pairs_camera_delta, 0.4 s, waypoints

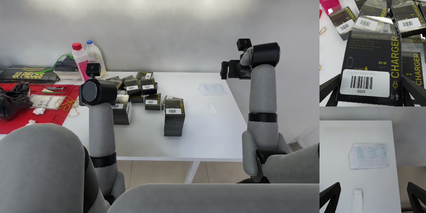R 306 -139 664, 2 -3 100, 100 1 -2, 90. L -222 -37 616, -5 -2 100, 100 -2 5, 75. Base. Camera 562, 0 -70 -72

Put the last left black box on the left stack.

R: position x=+0 y=+0 z=+0 grip=+1 | L: position x=+10 y=+5 z=-3 rotation rx=-0.1 ry=+1.1 rz=+1.1 grip=-16 | base forward=+0 left=+0 turn_left=+0.0
